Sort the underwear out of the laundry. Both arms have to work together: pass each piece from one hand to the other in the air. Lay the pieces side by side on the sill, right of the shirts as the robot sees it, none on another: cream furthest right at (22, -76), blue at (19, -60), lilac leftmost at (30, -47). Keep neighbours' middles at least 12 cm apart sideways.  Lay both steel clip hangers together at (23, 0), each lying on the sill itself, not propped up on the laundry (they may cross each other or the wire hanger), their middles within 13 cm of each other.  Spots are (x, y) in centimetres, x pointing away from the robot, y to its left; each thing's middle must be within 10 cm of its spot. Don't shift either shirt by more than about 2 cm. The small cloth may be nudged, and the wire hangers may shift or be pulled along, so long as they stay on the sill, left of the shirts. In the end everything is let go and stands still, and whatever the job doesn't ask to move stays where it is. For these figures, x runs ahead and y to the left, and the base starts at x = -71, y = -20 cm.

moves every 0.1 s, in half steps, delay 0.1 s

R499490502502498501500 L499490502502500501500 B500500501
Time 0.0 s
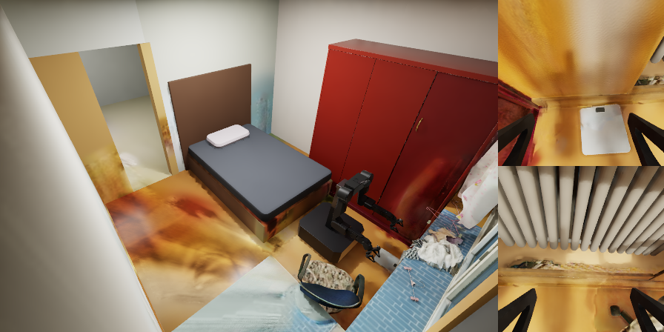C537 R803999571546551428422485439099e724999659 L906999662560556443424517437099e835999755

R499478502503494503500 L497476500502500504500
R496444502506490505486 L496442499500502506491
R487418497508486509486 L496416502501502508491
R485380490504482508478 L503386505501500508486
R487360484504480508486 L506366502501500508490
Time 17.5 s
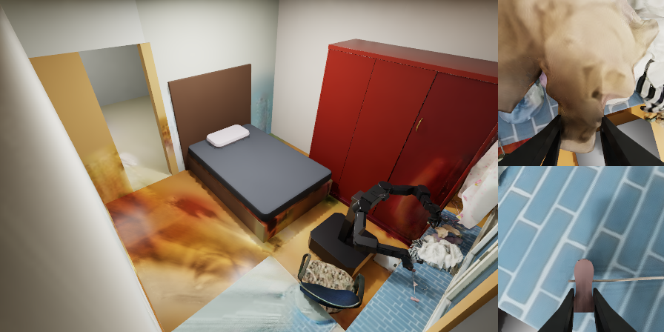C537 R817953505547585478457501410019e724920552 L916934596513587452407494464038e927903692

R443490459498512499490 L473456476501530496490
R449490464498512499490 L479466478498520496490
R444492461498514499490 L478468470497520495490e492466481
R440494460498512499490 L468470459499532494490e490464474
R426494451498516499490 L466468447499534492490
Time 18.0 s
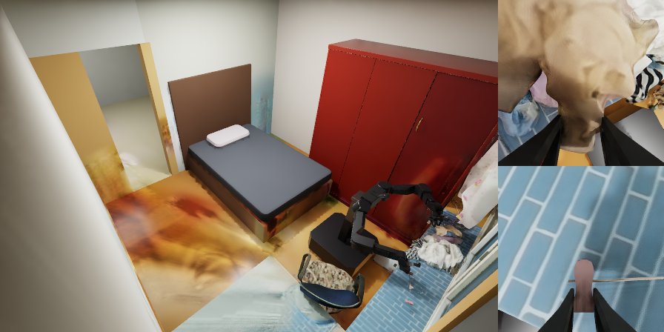C537 R808951499546585475452500412019e720919554 L909926590505586450401498487038e925897688

R420496446500520500490 L465480441498534496490
R422498450500518500490 L465484441498534496490
R424500451500516500490 L466484440498532496490
R422498453500516500490 L466480440498534496490e479472443
R421500452500518500490 L466474440498534496490e475468442
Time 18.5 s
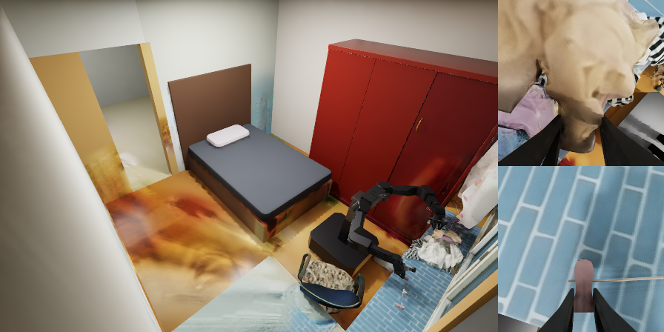C537 R793951488543585469442500419019e715917556 L898923576490586449403502522038e922893677

R421498452500518500490 L483478451501524493490
R419498451500518500490 L484490459500518497490
R420494449498518499490 L485494467500516497490
R419492451498518499490 L492496481501508498490
R418490449498518499490 L498498490e491478492
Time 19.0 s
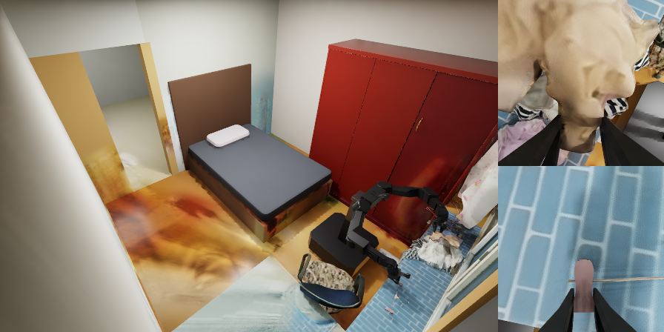C537 R776953478539586466433501426019e712916558 L894919567485586451408506539038e918889667

R419486448497518500490 L500498497e493474502
R419484448496520499490 L506496499
R424486452497518497490
R430488459498514499490
R448488469498512499490
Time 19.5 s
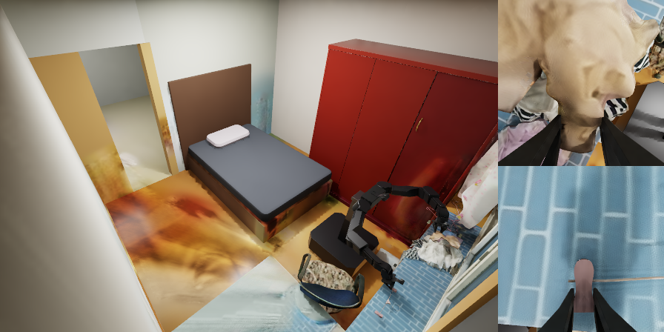C537 R761952469534586462426500433019e712915558 L894919567486586451408507539038e917886667

R469500478498508499490 Le495484503
R483512483 Le495482503
R487518484498504499490 L504498501
R492520488
R493520492
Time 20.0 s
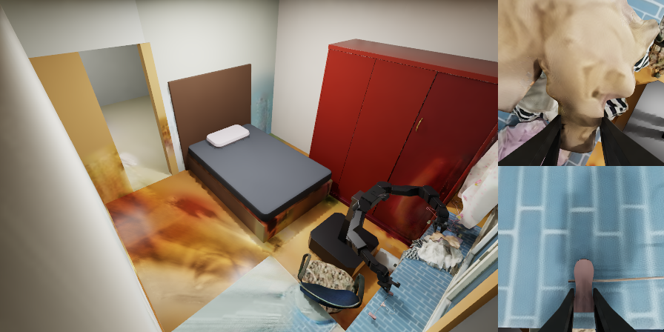C537 R756953465534584458423500437019e712914558 L894919567486586451408507539038e917884667

R492522494
R495520496
R497522497 Le495484503
R500524497 Le495484503
R497526497
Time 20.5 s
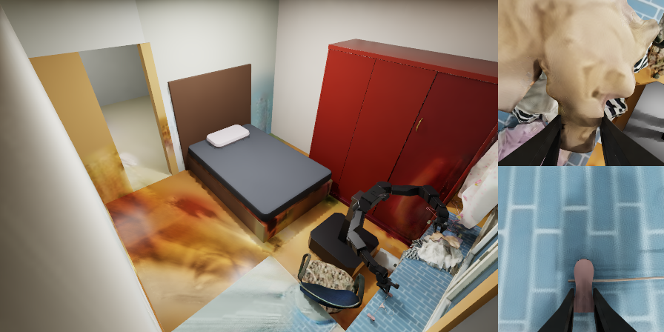C537 R754956463535584458422500437019e713915557 L894918567486586451408507539038e916883667

R498522499503500503522
R500516500502500504522 L498504499
R502512501500500503518 L499504502
R503512503 L499504502
R503512503 L499504502
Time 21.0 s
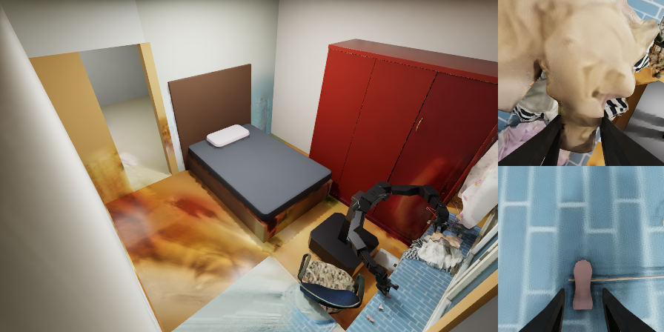C537 R753957463534584458422500437039e714915557 L894919567486586451408507539038e916882667

R503510503
R503508503
R504506501
R504504501
R504502501
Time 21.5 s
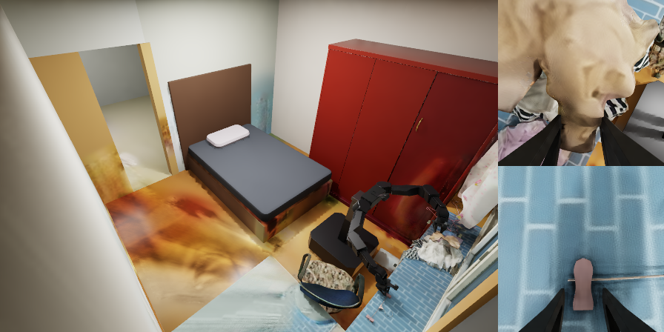C537 R754958463534585459422500437039e714916557 L894919567486586451408507539038e916882667

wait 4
L500498500
L500498500
hold
hold
R500486503
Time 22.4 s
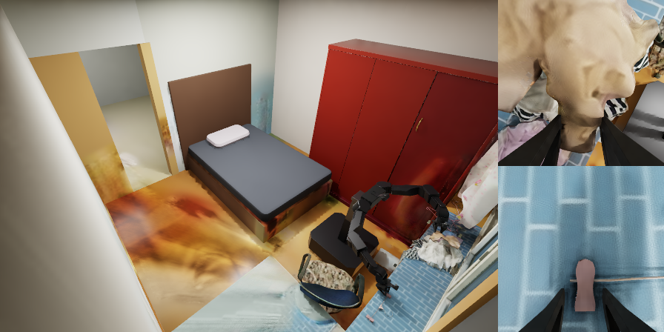C537 R754958463533585459422500437039e714915557 L894919567486586451408507539038e916882667

R499470504498496499500
R505442509497492495500
R504416514493492492500
R507400516489490491500
R492424509491496492500
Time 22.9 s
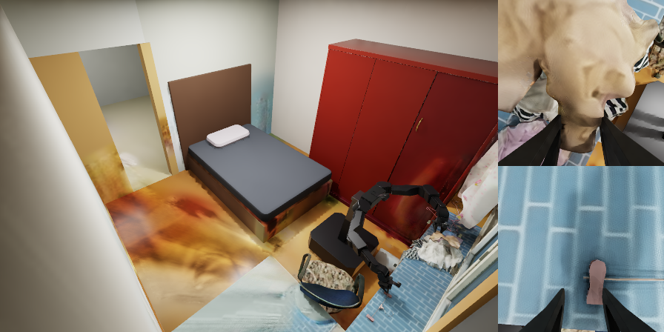C537 R758950467537585462428500431039e712914558 L894919567486586451408507539038e916882667

R505440519492494491510 Le496490502
R524450534492488491510 Le496488502
R534448540491486492506
R535458543492486494509
R538464546493484492509
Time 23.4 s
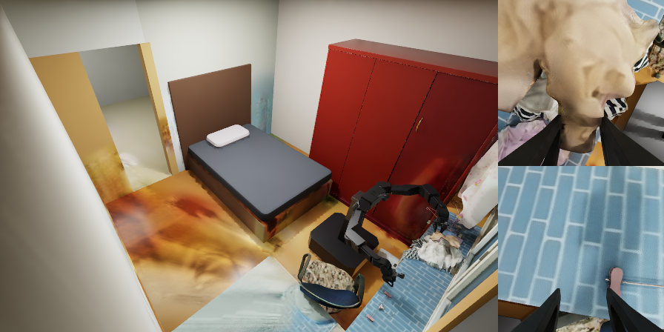C537 R769939476547579462437501423054e708912561 L894918567486586451408507539038e915881667

R535466546493486492505
R533464545491486492509
R536464547491484492508
R536464544492486494505
R538466546493486492509
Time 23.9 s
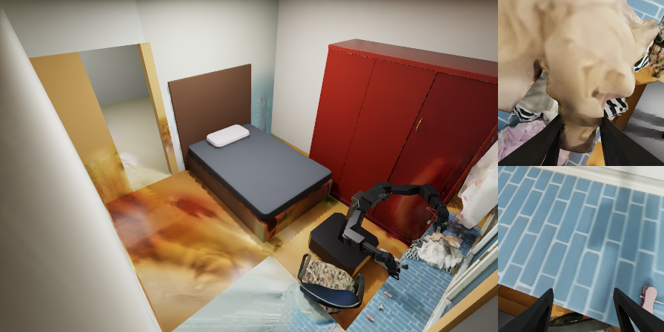C537 R780933486556575465447500415063e705912562 L894919567486586451408507539038e915881667

R538464546493486492509
R535464543492486494505
R537462543492486491508
R541460545492486491508
R543462545493484492505e504512498
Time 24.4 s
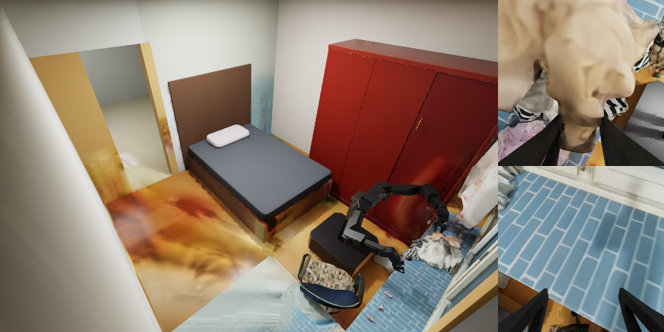C537 R792927497564570469459498409077e706913562 L894919567486586451408507539038e915881667

R546460545492484491509e508514493
R555464547493484489509
R555470549493482492505
R555466549493482492509
R554460548492482491508
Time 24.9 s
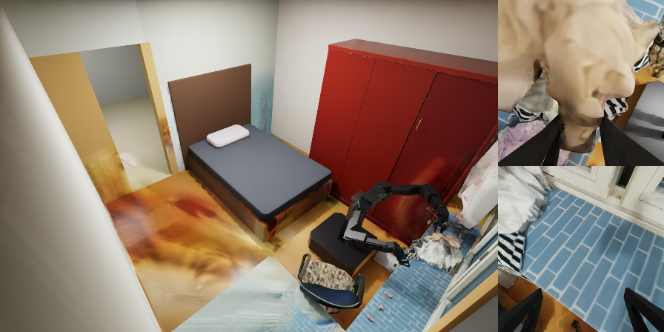C537 R804921508572565475471496404089e708915560 L894919567486586451408507539038e915881667

R554456548490482490505
R555452547492482488507
R556452548492484488507
R555454547492484488500
R555460547490482490500
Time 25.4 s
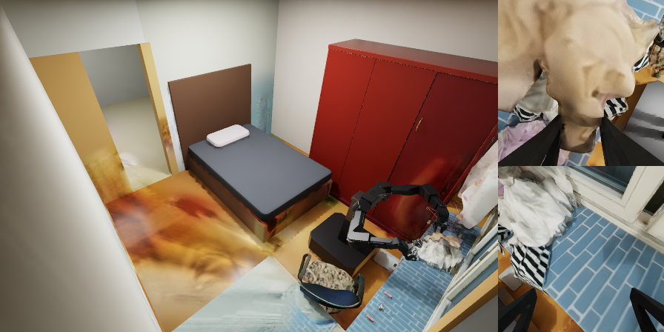C537 R819916519579560484485493401099e715917556 L894919567486586451408507539038e915881667

R559464542490484490500e542516480
R558468539492486491500e545518479
R561476546493484489500
R557488541492486494500
R554490541494486495500
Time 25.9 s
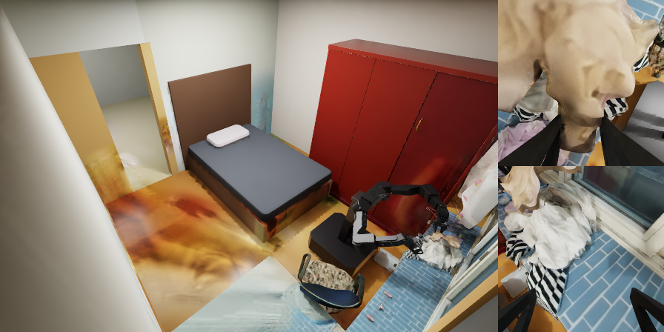C537 R833911529584553491497487401099e725920552 L894918567486586451408507539038e915881667

R559484542495484493500
R560484540493484492500
R560480538493486492500
R557476538493486492500
R558474536492486491500
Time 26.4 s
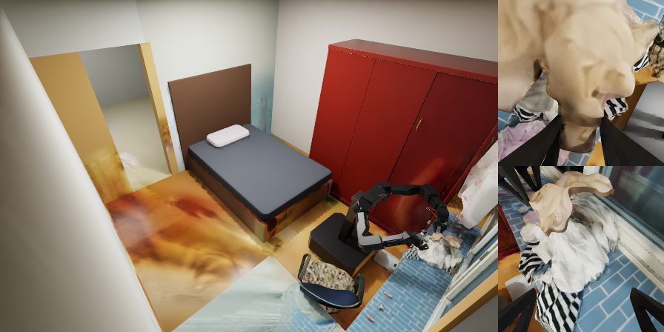C537 R848911540587549500509484402099e737922548 L894918567486586451408507539038e915881667

R552476534492488494500e557508489
R532480518495494496500e539506493
R527478511498494493500
R523484503497496495500
R526484506498496496500
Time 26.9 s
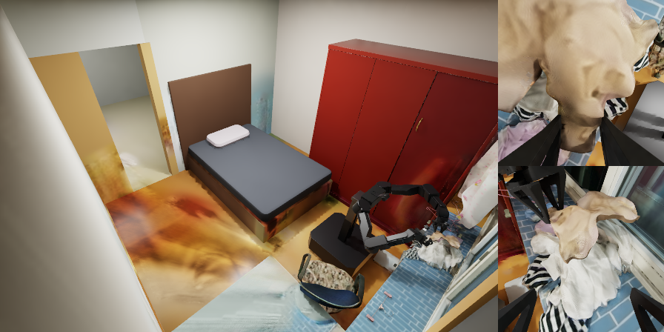C537 R859909548589546507518480404099e747924546 L894918567486586451408507539038e915881668

R522482508498496496500
R516480503497498495500
R513480500
R513482500
R510482498497500497500
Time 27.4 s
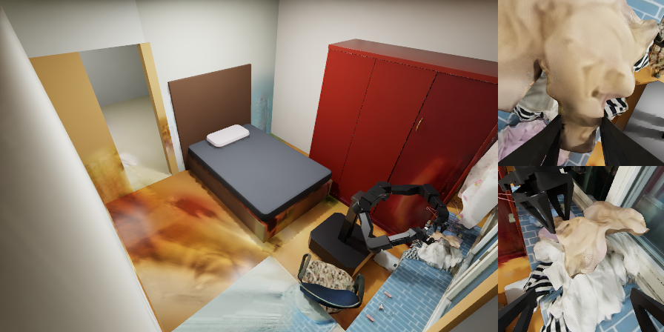C537 R863909551589545509521478405099e751924546 L894918567486586451408507539038e915881668

R508484496
R509484495498500496500
R510482500
R505484497
R501484493
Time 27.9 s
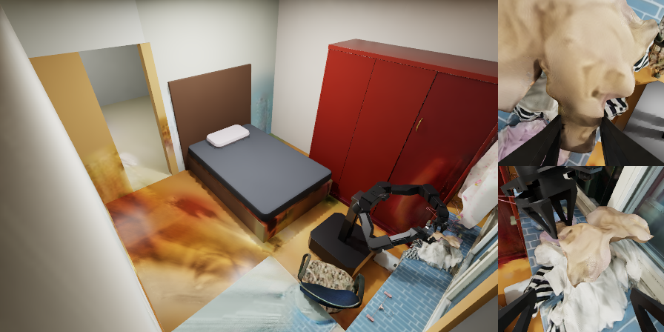C537 R865908552589543511522478405099e753924546 L894918567486586451408507539038e915881668

R499484492
R499484492
R499484492
R499488492
R499496494
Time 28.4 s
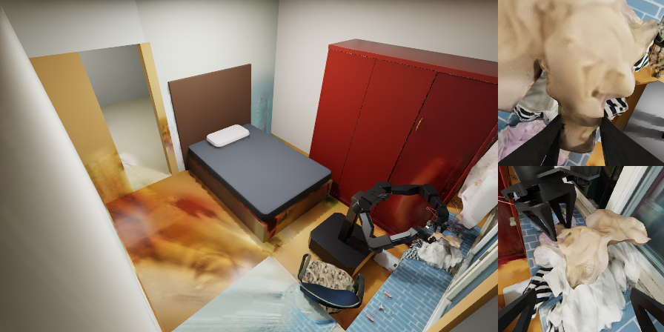C537 R865907552590543510521477405099e754923546 L894918567486586451408507539038e915881668

hold
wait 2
R506504499
R511510499
R527524504504498498500
R539536509507496498500
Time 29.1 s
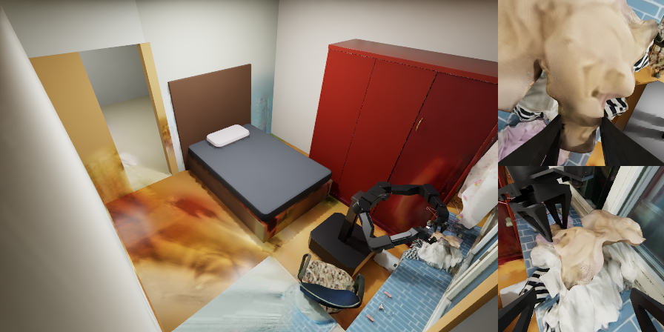C537 R867906551591541509520476405099e755924546 L894918567486586451408507539038e915881668

R545550511510496500500
R546562506512498502500
R530548504507498503500
R528536507507498503500
R529526505
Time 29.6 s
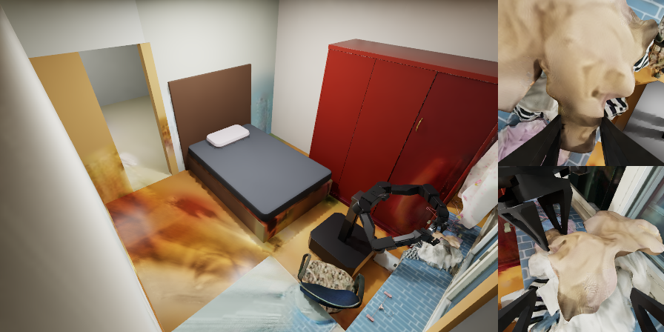C537 R876913552591539512522480404099e762927546 L894918567486586451408507539038e915881668

R531528509
R528526510
R522522505
R519520505
R518518507
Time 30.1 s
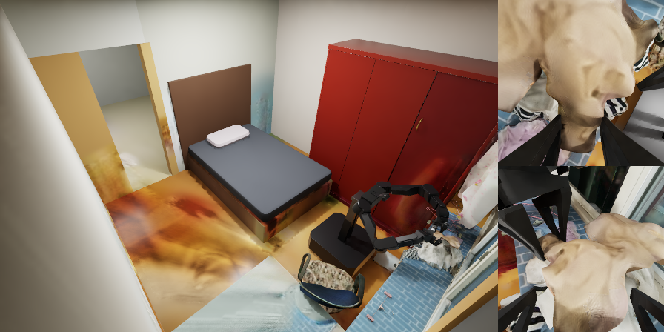C537 R882915553591540513522481404099e767928547 L894918567486586451408507539038e915881668

R515516507
R515514507
R516514505
R512514504
R507510503
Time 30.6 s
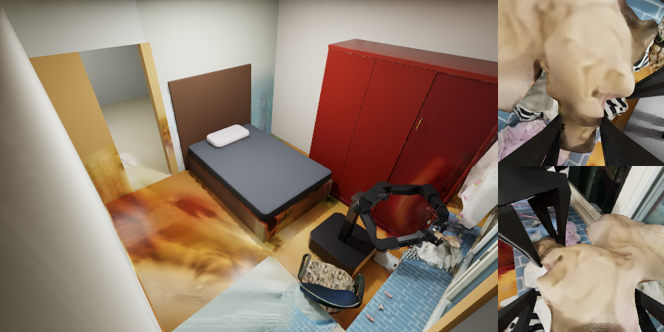C537 R885916554591540513522481404099e770928547 L894918567486586451408507539038e915881668

R503508503
R503508503
R502508504
R502508504
R502508504
R502506504
R500504503
R502506501
R502504501
R500504500
R500504500
R498504499
R500504500
R500504500
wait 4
R500502500500500500460
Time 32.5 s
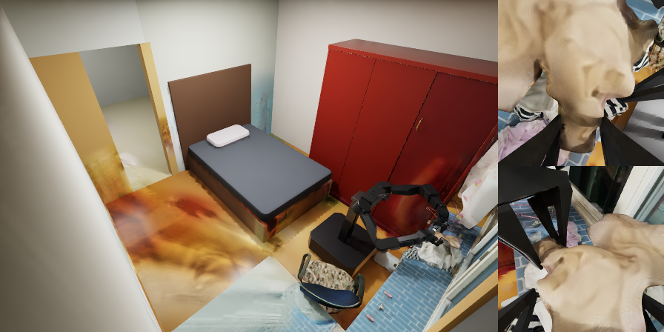C537 R885917555591540514522482404099e770928547 L894918567486586451408507539038e915881668

R500502500500500500460
R499502502500498500460
R499500502500500500460
R497502503500500500460
R499502502500500500460
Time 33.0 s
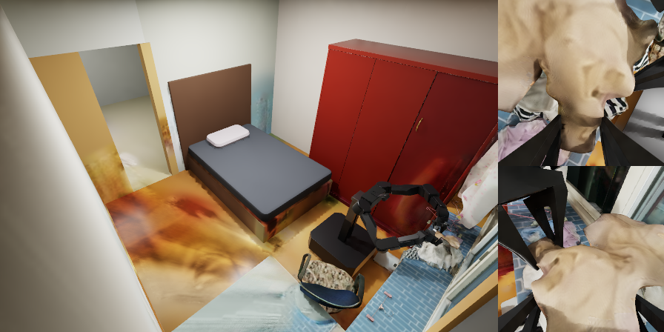C537 R885917554591540513521482404084e770928547 L894919567486586451408507539038e915881667

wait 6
L500500500500500500523
L500500500499500502523
L500500500500500500521
R501496496 L499502502500500500505
R499496494
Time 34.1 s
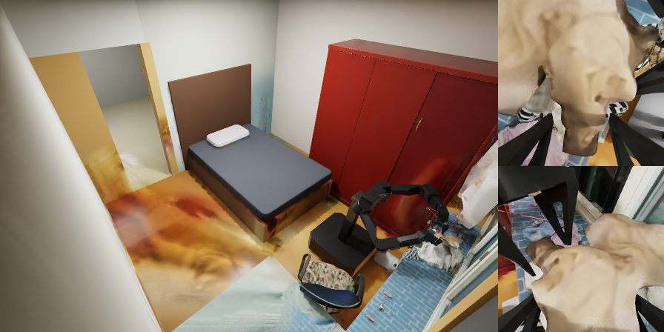C537 R885917555591540513522482404084e770929547 L894919567486586451408507539060e915881668

R499496494
R501496496
R501496496 L500496503
R500498497 L501492506
R498498496 L504476514
R497498495 L508460522
R486498486501504498490 L518454532497492500500
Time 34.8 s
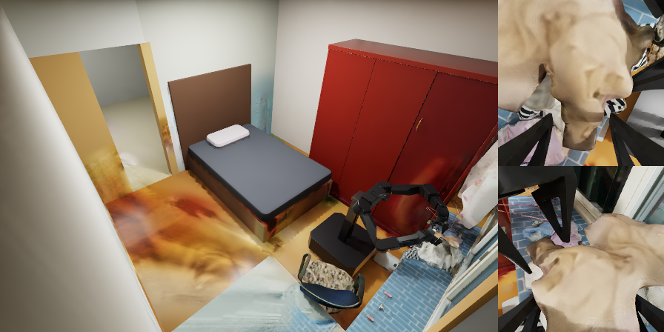C537 R885917555591540514522482404084e769929547 L895915569485586452408506539060e916880670

R476496476501508498490 L522460536494486501500
R456500459503514500490 L527482540493480502500
R442498454503518500490 L531498541492472504500
R435502453506518499490 L533510542493470502500
R437502457506516499490 L533514542493470499500
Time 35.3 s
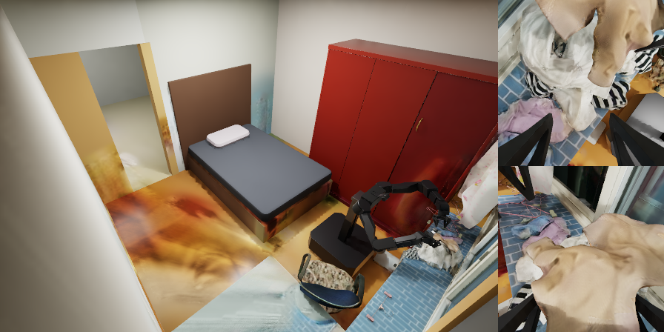C537 R876916546592540504510485402084e761929547 L903910577495583444401505516060e918878681

R438502455504516498490 L534518540493468499500
R438502455504518498490 L535524543494468501500
R437504454506518499490e448520507 L536524542494468501500
R437502457506516499490e450518508 L537522540493468499500
R441500455504518498490 L537530537493468499506
